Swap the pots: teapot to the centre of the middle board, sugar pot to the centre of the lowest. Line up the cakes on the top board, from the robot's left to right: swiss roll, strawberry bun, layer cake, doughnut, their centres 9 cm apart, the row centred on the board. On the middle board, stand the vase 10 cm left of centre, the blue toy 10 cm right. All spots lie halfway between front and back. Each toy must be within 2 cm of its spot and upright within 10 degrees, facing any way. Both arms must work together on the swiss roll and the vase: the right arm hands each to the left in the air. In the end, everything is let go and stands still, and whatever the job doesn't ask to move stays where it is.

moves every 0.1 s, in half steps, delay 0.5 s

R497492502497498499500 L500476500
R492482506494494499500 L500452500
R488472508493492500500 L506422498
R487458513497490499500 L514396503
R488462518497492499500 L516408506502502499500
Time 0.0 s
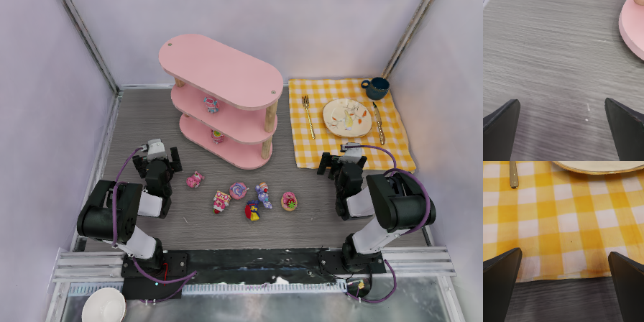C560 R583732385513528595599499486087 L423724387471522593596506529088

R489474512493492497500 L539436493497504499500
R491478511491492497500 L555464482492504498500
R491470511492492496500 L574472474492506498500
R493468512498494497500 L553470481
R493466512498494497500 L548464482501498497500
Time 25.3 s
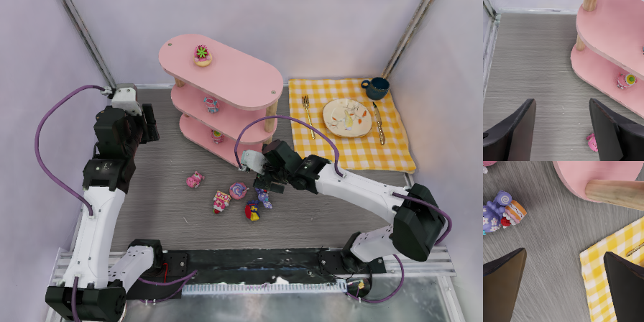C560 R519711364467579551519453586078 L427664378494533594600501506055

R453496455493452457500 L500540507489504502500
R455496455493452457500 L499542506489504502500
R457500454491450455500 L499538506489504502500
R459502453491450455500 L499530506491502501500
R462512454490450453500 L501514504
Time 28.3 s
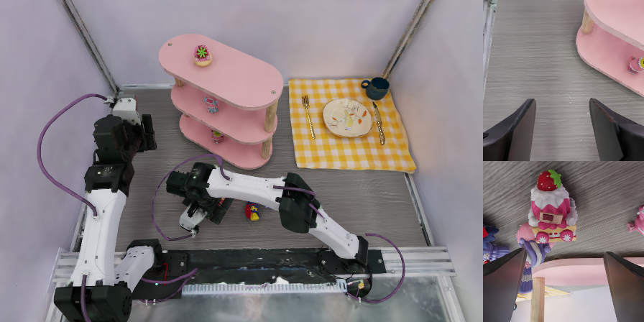C560 R476725349504598518413495549078 L426672378497538592600503502055

hold
hold
hold
hold
hold
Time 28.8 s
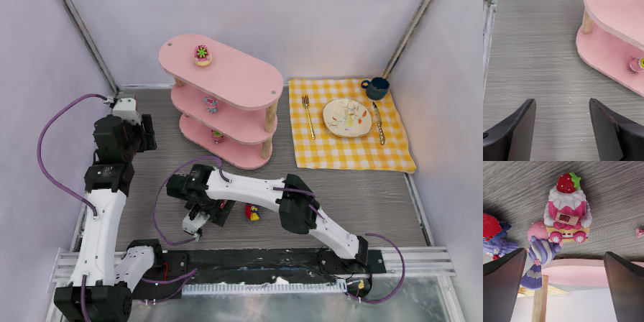C560 R478724347508598516412500547078 L426672378497538592600503502055

hold
R493526507
R488546511499500498500
R485560513
R485566513498498497500
R486550512
R495534511500498500500
R503524508500500500500
R512524507
R518528505498502494500
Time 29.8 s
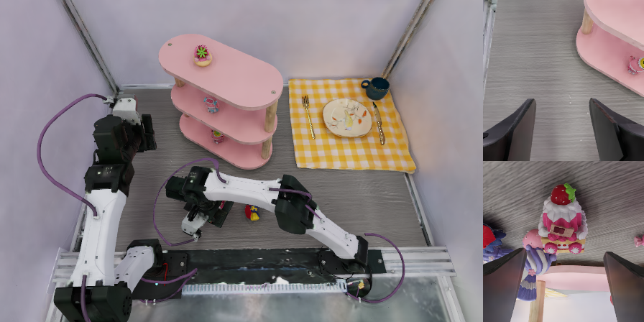C560 R476731347510598516411502546078 L426672378497538593600503502055

R521526505498502494500
R518520505498502494500
R521524505498502494500
R519522504498502494500
R519520504
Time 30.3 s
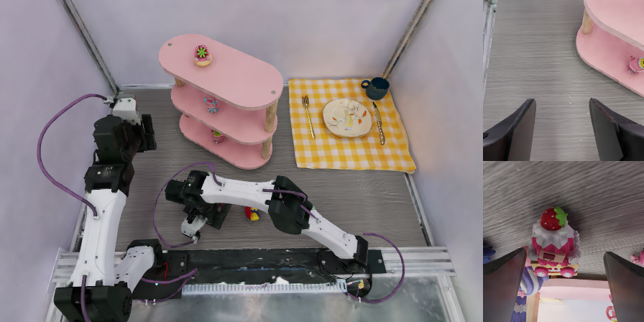C560 R476736348510598516411502545078 L426672378497538593600503502055

R515514504
R512514504
R514512503
R514512503
R512510504
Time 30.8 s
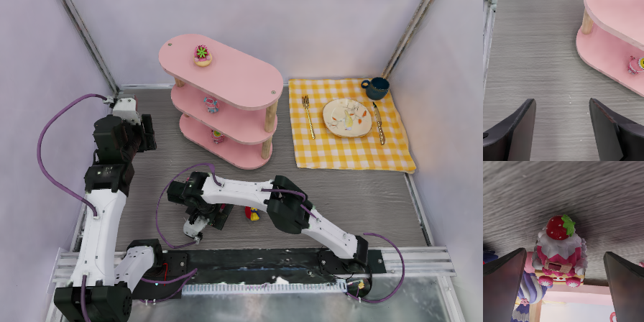C560 R477737348512598515411503546078 L426672378497538593600503502055

R507502503
hold
hold
R499496498
R499496498
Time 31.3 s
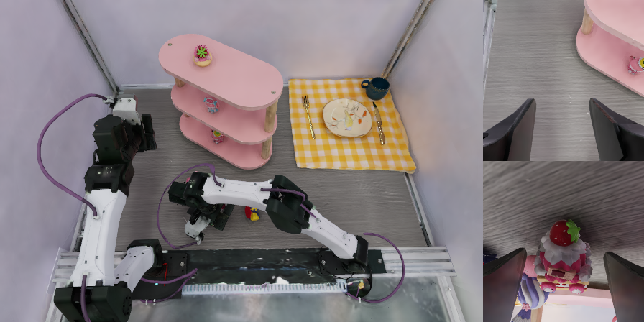C560 R478739348514598515411505546078 L426672378497538593600503502055

R499496498
R499496498
R499496498
R497496499
R497496499
R497496499
R498496501
R498496501
R498496501
R499496498
R500496500
R498496501
R498496501
R498496501500498500460
R498496501500498500460
R498496501500500500460
R500496500500500500460
R500496500500500500460
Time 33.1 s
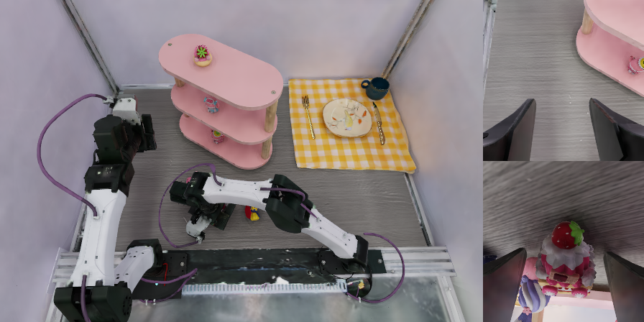C560 R479740348514598515412505546078 L426672378497538593600503502055

R500496500500500500460
hold
hold
hold
hold
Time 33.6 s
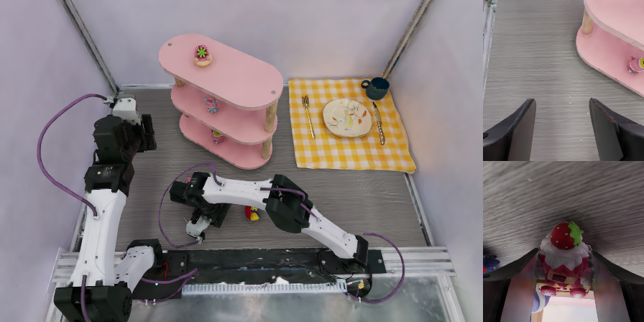C560 R479740348514598514411506546048 L426672378497538592600503502055

hold
R497470499501502504490 L514502510504508499515
R494440499500504507490 L527502518508514497515
R493412497499504510490 L539504526509518496511
R496420498498504508490 L537506526509516496500
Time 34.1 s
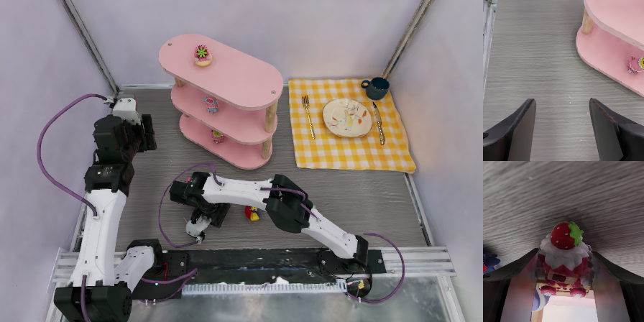C560 R479739348514598514411506546048 L426672378497538592600503502055

R498414497495510518490 L548514533509522496500
R498414494492516524490 L556518540511524495500
R498424497491518526490 L555516538512524497500
R493412504492522534490 L562514542514528496500
R489406509491526540490 L568510544517530496500
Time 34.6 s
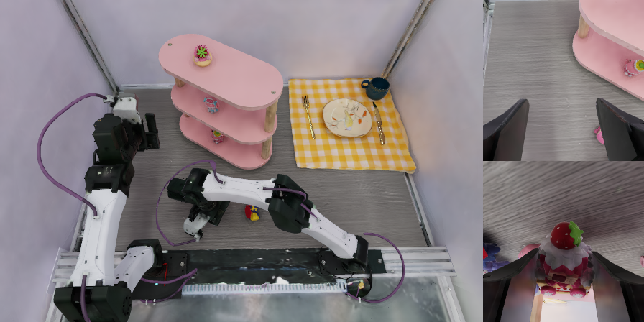C560 R476731349510598514411502546048 L428671379501535594600502498069

R492428506491522533490 L557506539516526494500
R488424511490524538490 L565510539517528496500
R485420513487526542490 L567508539518530495500
R485438510489522534490 L558506533517524496500
R481424515489524541490 L564508534517528496500
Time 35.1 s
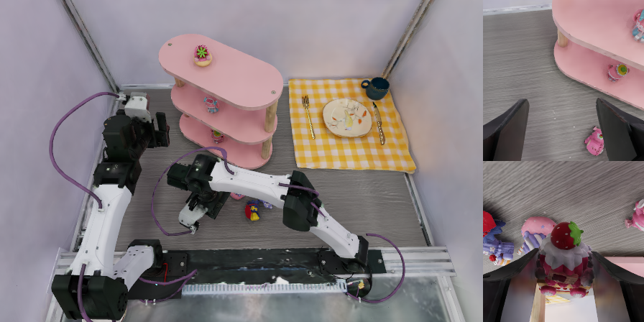C560 R476717349497599510415492552048 L436673385513530595599500486069

R476414518490524546490 L567506535518528495500
R477432513491520540490 L558504529517526496500
R476418518491522544490 L564510531517528496500
R473410521490524550490 L569508531518530495500
R471426515490520543490 L560506525517526496500
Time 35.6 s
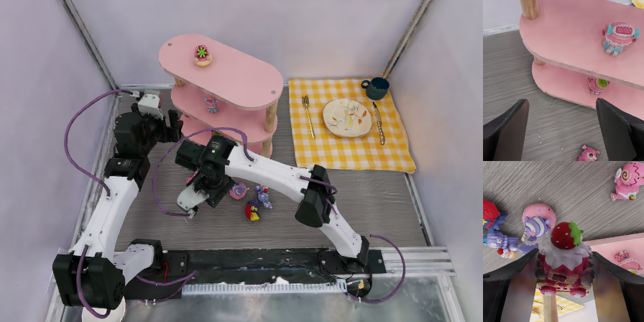C560 R477705351481598506423481562048 L445674390527523594596499473069

R472414519491522547490 L562510524516526494500
R470406520490522550490 L559508520517526496500
R471422517491518544490 L552504516516522494500
R471408522490520550490 L549510513512520497500
R471400525490522553490 L544508509512520497500
